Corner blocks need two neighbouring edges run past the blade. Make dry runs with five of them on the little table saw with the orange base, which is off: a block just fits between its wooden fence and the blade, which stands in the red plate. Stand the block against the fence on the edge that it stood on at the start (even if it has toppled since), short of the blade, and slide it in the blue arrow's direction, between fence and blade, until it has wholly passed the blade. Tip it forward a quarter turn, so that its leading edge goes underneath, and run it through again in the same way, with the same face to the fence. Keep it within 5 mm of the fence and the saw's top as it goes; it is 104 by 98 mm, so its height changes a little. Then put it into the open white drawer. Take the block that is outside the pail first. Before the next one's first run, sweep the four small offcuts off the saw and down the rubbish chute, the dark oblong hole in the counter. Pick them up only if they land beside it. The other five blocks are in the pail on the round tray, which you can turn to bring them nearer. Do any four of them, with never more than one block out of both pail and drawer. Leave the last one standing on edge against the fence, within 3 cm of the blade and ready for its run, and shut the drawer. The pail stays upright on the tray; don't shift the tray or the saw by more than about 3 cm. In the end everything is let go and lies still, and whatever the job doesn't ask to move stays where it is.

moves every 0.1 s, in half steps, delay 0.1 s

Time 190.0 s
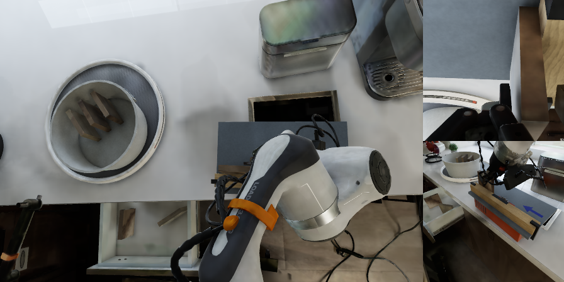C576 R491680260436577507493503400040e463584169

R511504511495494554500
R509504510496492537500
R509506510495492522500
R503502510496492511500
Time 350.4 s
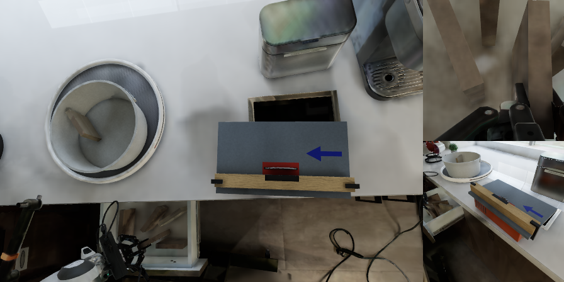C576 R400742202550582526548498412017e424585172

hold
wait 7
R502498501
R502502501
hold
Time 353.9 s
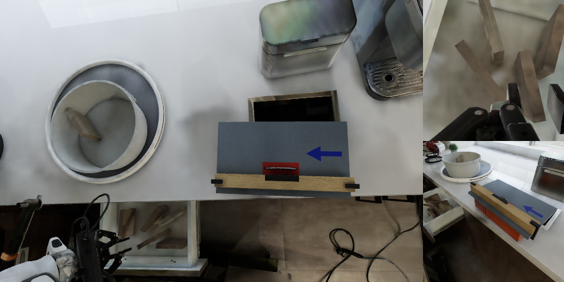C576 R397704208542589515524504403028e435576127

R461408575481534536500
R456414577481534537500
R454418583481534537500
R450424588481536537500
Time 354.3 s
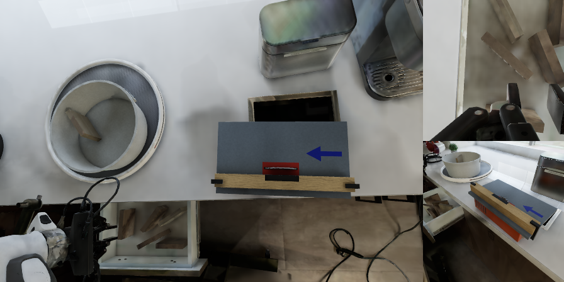C576 R393688221525597503501503400028e437576128

R449436589482534534500
R449446589484532530500
R452456582484528524500
R450466581487528521505
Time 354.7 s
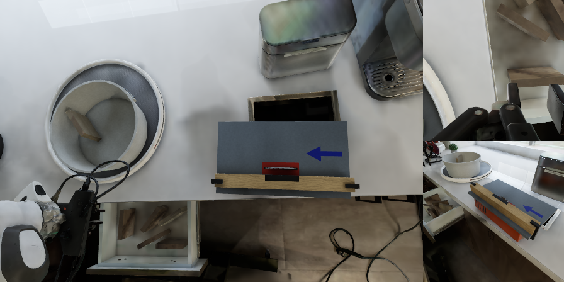C576 R387679233510599496484498401028e437576136

R448470587488530519505
R446472590489532517500
R459480570490524513500
R457484573491524511500
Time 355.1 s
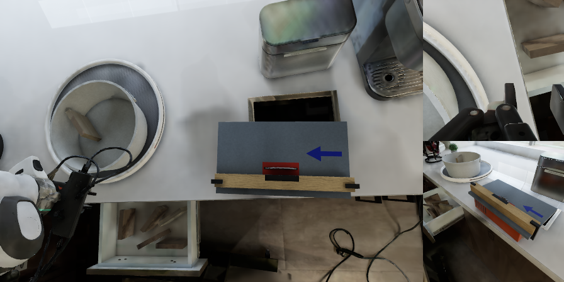C576 R382674244502600494470495405033e435576146

R456488577492528510500
R452488588494530510500
R460490577493524508500
R463498582494524504509
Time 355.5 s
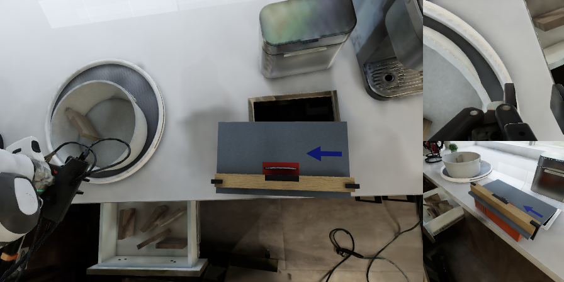C576 R376673254498600493458493409033e434578156

R464502589496526500509
R460506598496528499507
R465506581496522499500
R460510583496522499505
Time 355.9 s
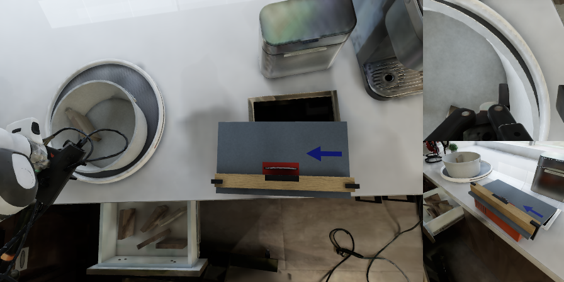C576 R372673265497600494446494416042e432582167

R460512589497524497505
R457512597498526495505
R465510583497520497500
R463514586497520497505
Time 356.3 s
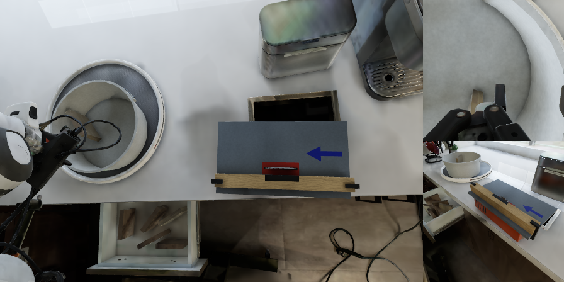C576 R367675276499600496437496423047e430587178

R464514589497522497505
R466514590500524496500
R468514584500522496500
R477510562497514497500
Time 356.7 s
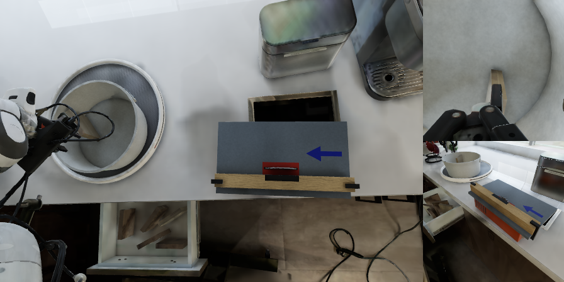C576 R363677286501600497428499430052e426594187

R480508555496512499500
R484506550496510499500
R486506546498510499500
R487506542498510499500
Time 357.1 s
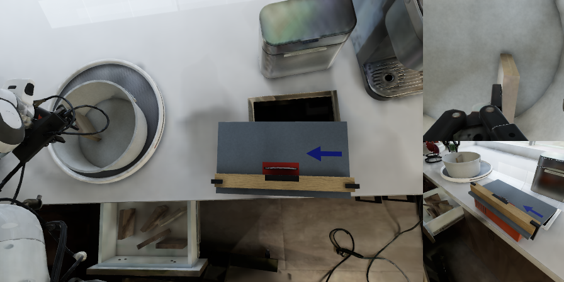C576 R360678291502600496425499434052e422600192

R489508539498508499500
R492506536498508499500
R493506534498506499500
R495506533498506499500
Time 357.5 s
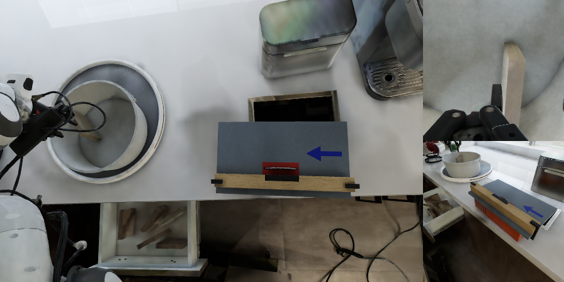C576 R358678295503600497422500437052e420604196

R496506531498506499500
R498506525
R499506519
R500504515
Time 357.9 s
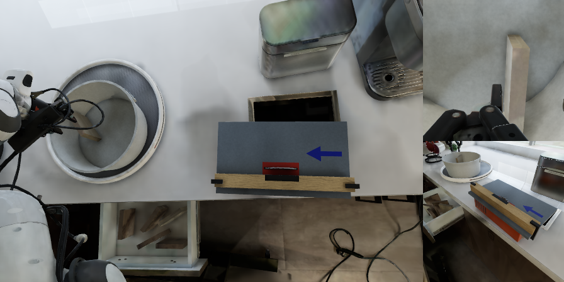C576 R357679297503600497421501439052e418607197

R504504512
R504504510
R506504511
R504504510
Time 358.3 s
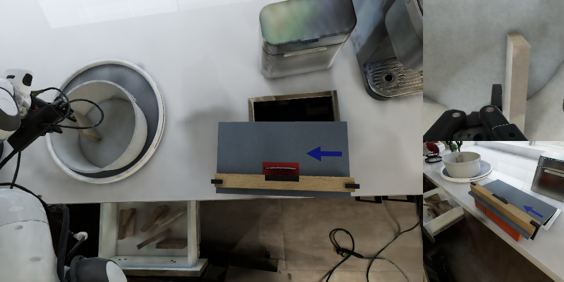C576 R358679298504600497420501439052e418608198

R501504507
R499502504
hold
hold
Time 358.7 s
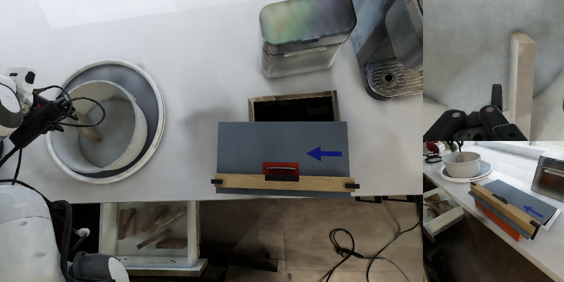C576 R358679299503600496420500440052e418610199

hold
hold
hold
hold
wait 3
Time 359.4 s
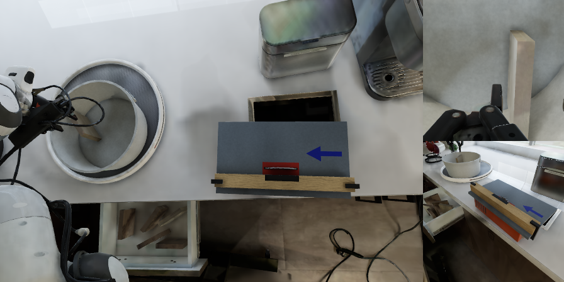C576 R357679299503600496420500440052e417610199

R503518497
R503538497
R503554499
R499560502
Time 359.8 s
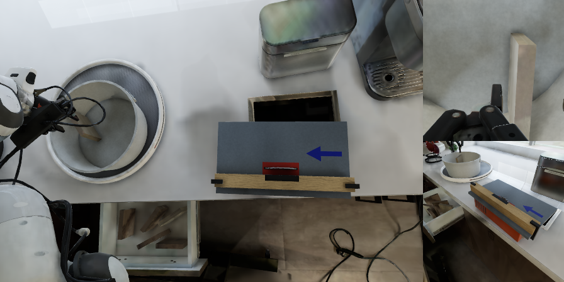C576 R358682298504600495421500439052e417610200

R499552504
R499544504
R499534504
R499530504
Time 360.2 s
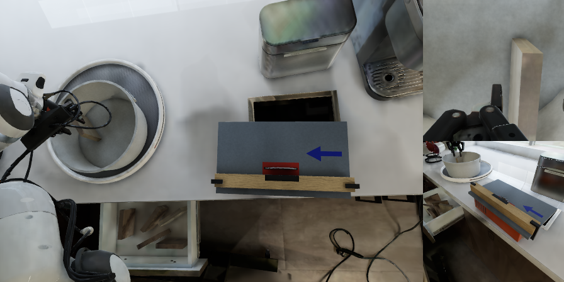C576 R358689298505600494421500439052e417611200

R499528504
R498524506
R498524506
R498524506
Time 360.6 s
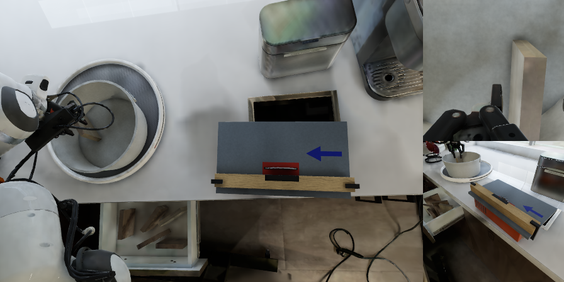C576 R358691298504600494421500439052e418611200

R498524506
R500520506
R500516506
R500512506
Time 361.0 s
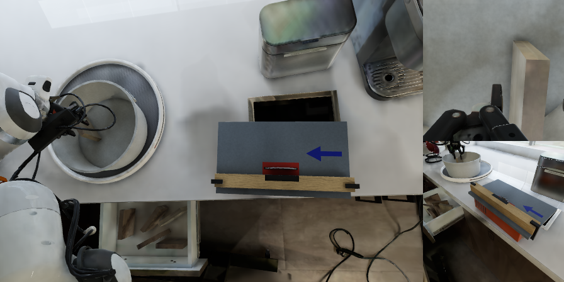C576 R358693298504600494421500439052e418612201

R498510506
R498508506504502501460
R499506502504502501460
R500504500502502501460
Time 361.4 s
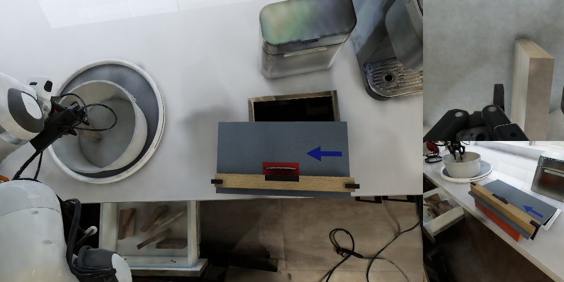C576 R358694299504600496421500439040e418612201

R499500497500502500460
R500496496500502500469
R500494496500502500478
R500494496500502500483
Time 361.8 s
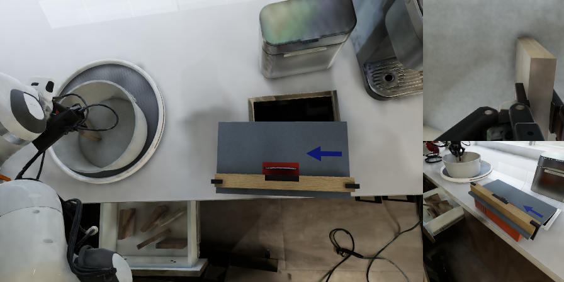C576 R358695299504600496421500439017e418612201

R500494496500502500483
R499494497500502500483
R501496498
hold
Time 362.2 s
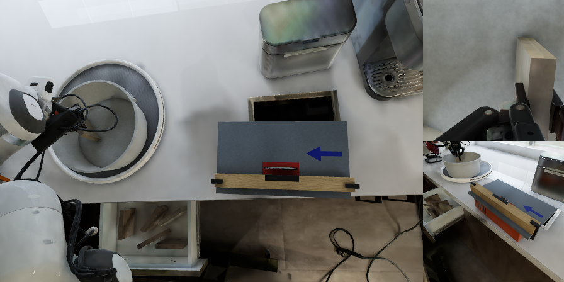C576 R358694299503600496420500440017e418611200

hold
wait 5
R503482499
R507462499
R519430490
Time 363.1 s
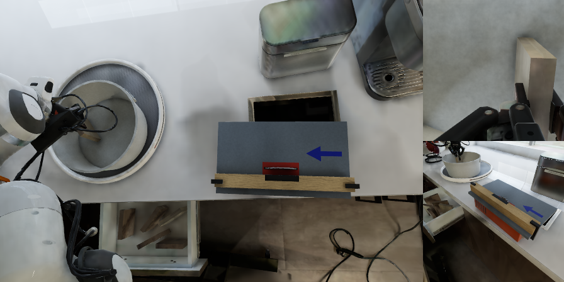C576 R358693299503600496420500440017e419610200

R531404482
R544384470
R552374461
R557378454
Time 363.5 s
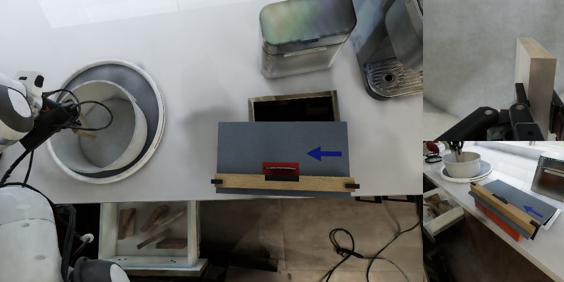C576 R362680298504600498419502441017e421605197

R556384451495494502490
R562408454495490502490
R569430457493488501490
R580460461493486501490
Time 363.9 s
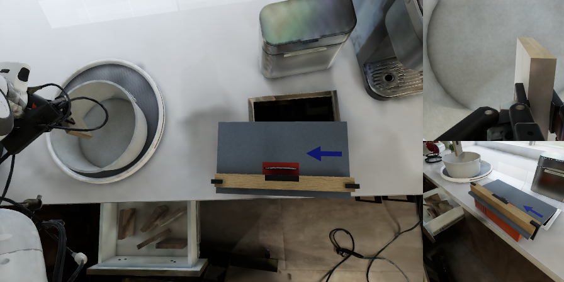C576 R372661294505600499419503441017e426596189

R587482466492484503490
R577496470494484504490
R580502474494482504490
R580502478498482506490
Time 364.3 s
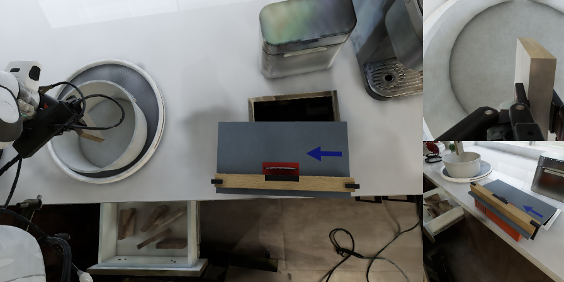C576 R384659290506600497422503437017e431591184

R584502480500480506490
R565500483500484506490
R567498484500484506490
R571498485500482506490
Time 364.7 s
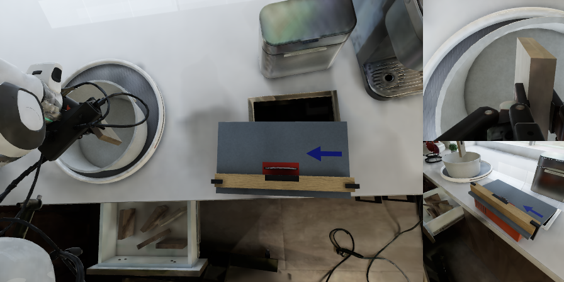C576 R397659288507600496426502433017e435587179

R580498485501480507490
R563498489501484507490
R567498488501484507490
R569498489501482507490
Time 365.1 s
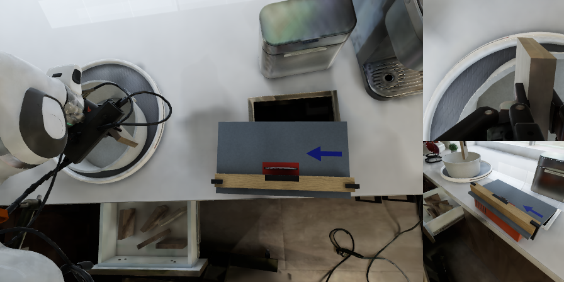C576 R410660286507600496431502428017e438583173

R578498488501480507490
R561496492501484507490
R564494491501484507490
R568494493503482508490
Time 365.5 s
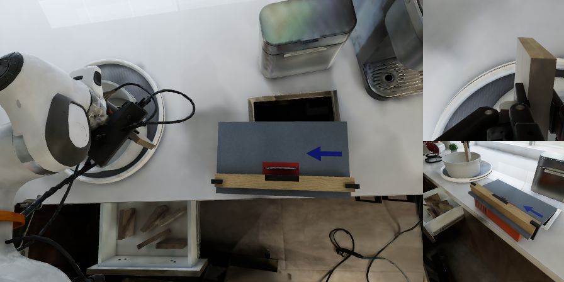C576 R422660284508600496435502424017e441581169

R577496492503480508490
R561496494503484508490
R562496495501484507490
R567496495501482507490
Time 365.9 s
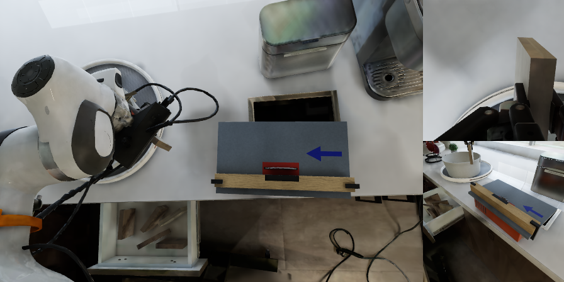C576 R434660282508600496440502420017e443580166

R575496496503480508490
R561494499503484508490
R564494498503484508490
R565494498503482508490
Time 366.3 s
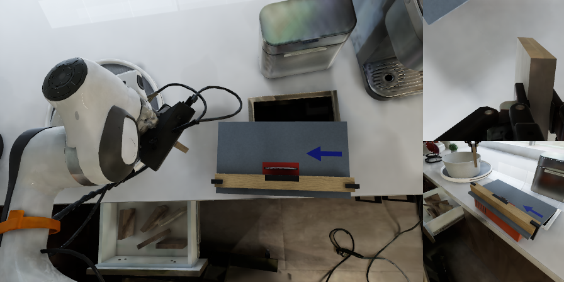C576 R445661280508600496444501417017e444579164

R574496498504480506490
R558496500504484506490
R563496499504484506490
R567496499504482506490
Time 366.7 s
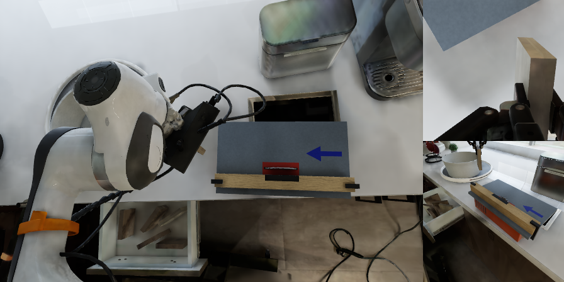C576 R457661278508600496449501414017e446579162

R578496499504480506490
R564496502506484507490
R566496503506484507490
R568496502504482506490
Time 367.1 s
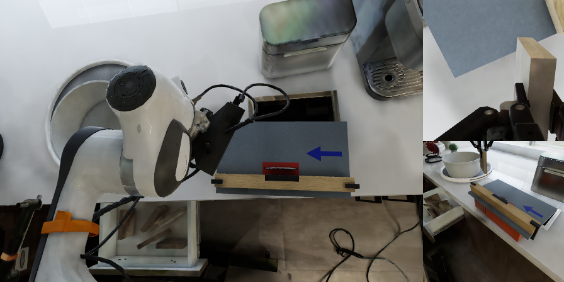C576 R469662276508600497454501411017e447578161

R577496501504480506490
R561496505504484506490
R565498505506484507490
R569498506506482507490
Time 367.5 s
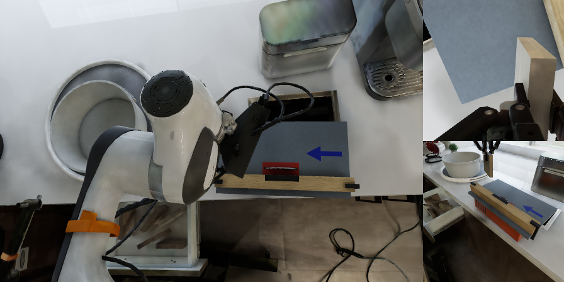C576 R481662274508600497459501409017e449578160

R579500506504480506490
R563498508504484506490
R567500510504484506490
R572502514504482506490
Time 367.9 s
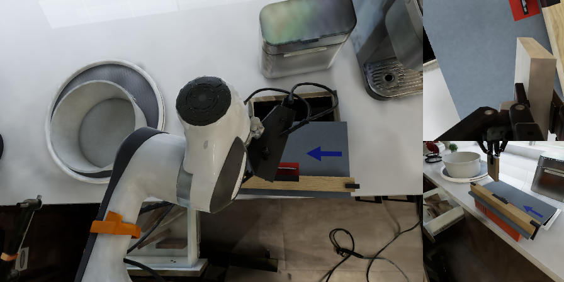C576 R491663272508600498464501407017e451578160

R583504514504480506490
R568504519504484506490
R573502523506484507490
R578500525506482507490
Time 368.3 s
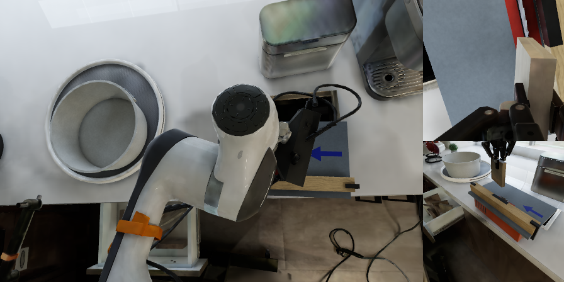C576 R503664268508600498470501405017e453579160

R589500525505480504490
R574498525505484504490
R578498527505484504490
R582498527505482504490
